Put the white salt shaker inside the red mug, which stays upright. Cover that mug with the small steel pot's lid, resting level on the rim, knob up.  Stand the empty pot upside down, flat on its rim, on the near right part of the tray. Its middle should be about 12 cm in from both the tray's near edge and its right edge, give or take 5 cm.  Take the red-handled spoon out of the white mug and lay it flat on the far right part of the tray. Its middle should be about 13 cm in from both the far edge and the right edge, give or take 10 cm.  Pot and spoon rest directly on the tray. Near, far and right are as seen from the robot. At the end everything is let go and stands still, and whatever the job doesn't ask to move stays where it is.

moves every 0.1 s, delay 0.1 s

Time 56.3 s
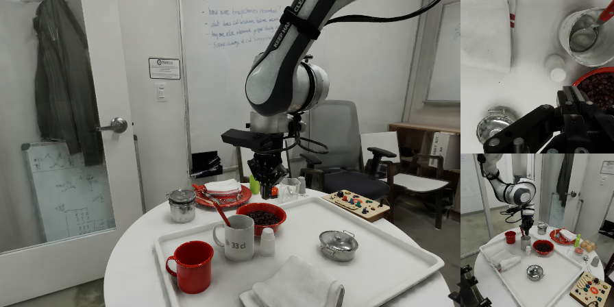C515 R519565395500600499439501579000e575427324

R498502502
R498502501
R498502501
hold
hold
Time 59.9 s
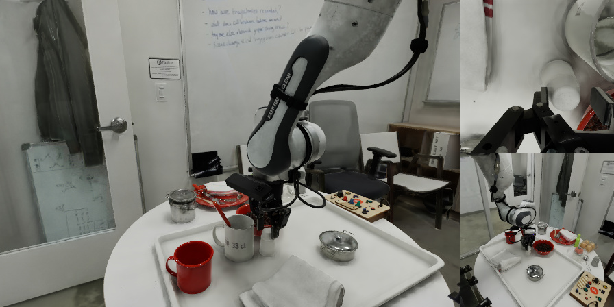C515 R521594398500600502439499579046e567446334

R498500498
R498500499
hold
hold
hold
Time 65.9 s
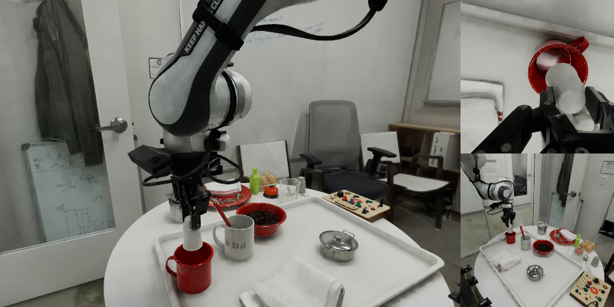C515 R474569370500600501439499579034e554440313

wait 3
R501512500
R502524500
R502535501
R499541502
R497533503
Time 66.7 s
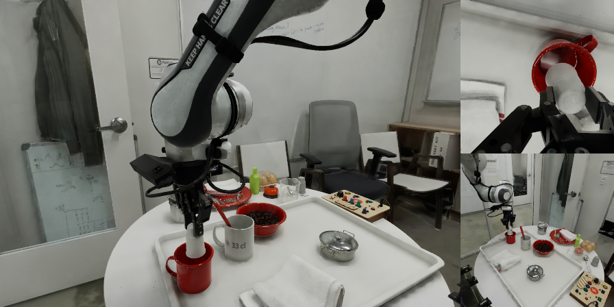C515 R475577369502600501439501579034e553443314

R495529503
R494524504
R494521504
R495518504
R495516503
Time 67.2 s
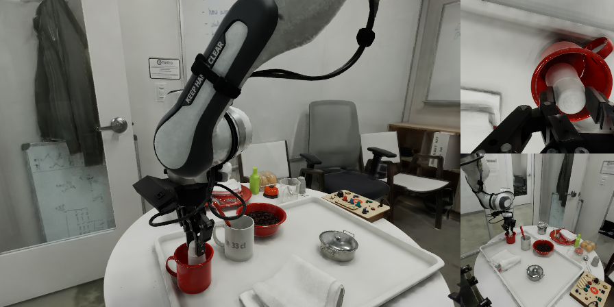C515 R476586369503600501439501579034e550449316

R495514503
R495512503
R495511503500501503490
R496511503500501503490
R496511502500501503490
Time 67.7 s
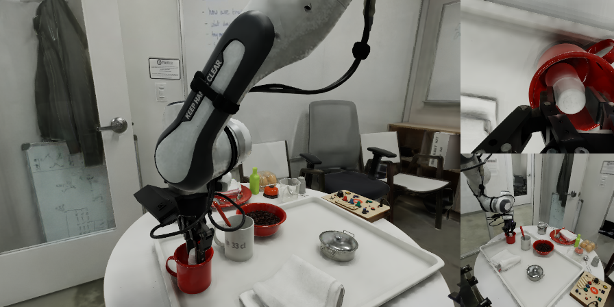C515 R475591369503600501439501579034e549453316

R496509502500501503490
R496506502499501503490
R495503502499501503490
R495501502500501503490
R496500502
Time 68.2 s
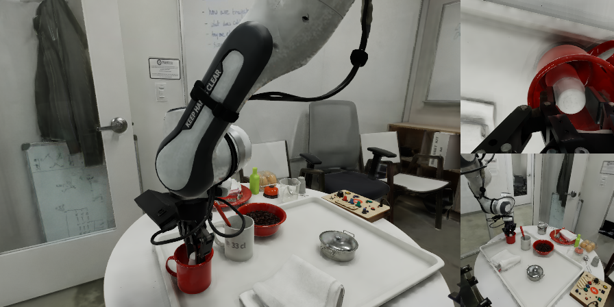C515 R475593369502600501439501579034e549455317

R497500501
R498501501
hold
hold
hold
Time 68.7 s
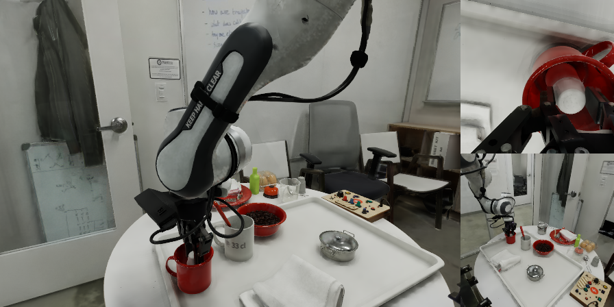C515 R474593370501600502440499580034e549455317

hold
hold
hold
hold
hold
hold
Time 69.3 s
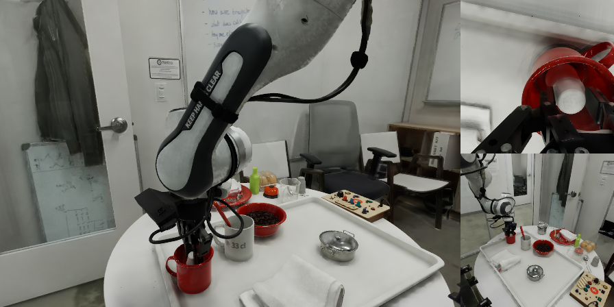C515 R474593370500600501440499580034e549455317

hold
hold
hold
hold
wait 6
R501499499499500500514
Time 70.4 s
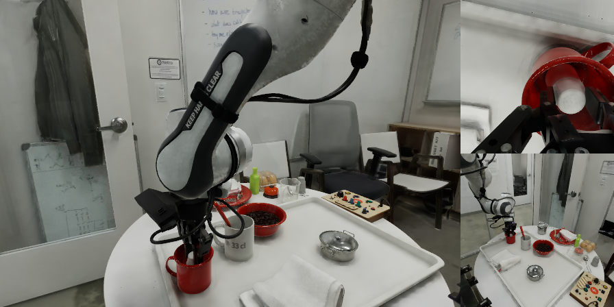C515 R474593370500600501439499580034e549455317

R501499499499500500509
R501499499499500500509
R500497500
R497480501
R497465501
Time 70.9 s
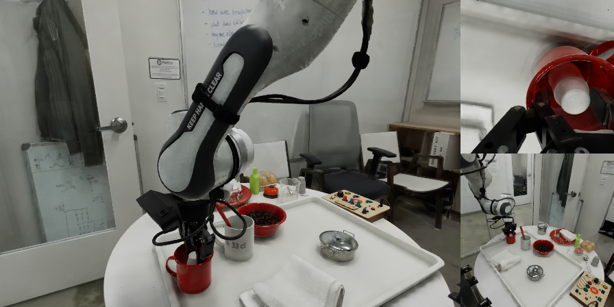C515 R475593370500600501439499580043e550453317

R507452503
R519445504
R535457506
R547471508
R554485509
